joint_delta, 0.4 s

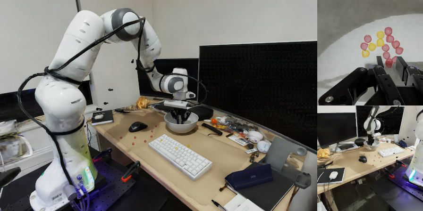R joints -10 33 -1 -112 0 146 -17, 606 -122 42, 0 0 -100, -8 100 0, 28. Camera -217 -560 503, 76 56 -34, 58 -81 -4

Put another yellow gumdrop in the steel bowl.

R470380492431496447465503
